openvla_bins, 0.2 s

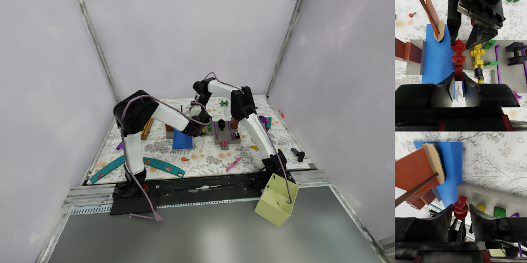R -19 -65 1015, -39 68 61, 92 25 31, 44. L -18 -6 944, -5 -20 98, 100 -4 4, 20. Camera 707, 0 -73 -69

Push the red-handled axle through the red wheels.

128 128 128 128 128 128 127 128 126 130 128 128 128 0
